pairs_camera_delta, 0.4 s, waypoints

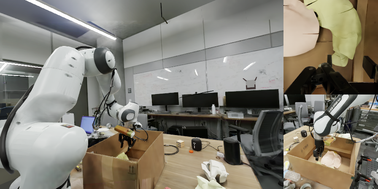R -124 396 855, -18 98 7, -91 -20 37, 55. Camera 538, -6 -100 3

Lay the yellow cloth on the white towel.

position x=-10 y=+52 z=+4 rotation rx=+0.0 ry=+0.5 rz=+0.0 grip=+1
